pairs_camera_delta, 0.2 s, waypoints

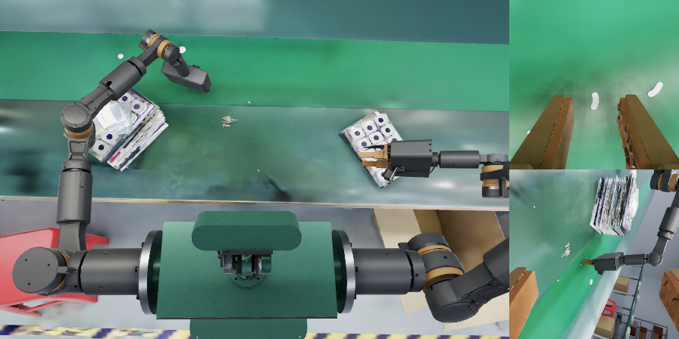R 284 -25 919, -92 -1 39, -36 -35 -87, 48. L -211 -290 1268, 6 10 99, 94 32 -9, 18. Camera 1122, 1 -33 -94

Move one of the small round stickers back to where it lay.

R: position x=+0 y=+0 z=+0 grip=-1 | L: position x=+1 y=-1 z=-48 grip=+23
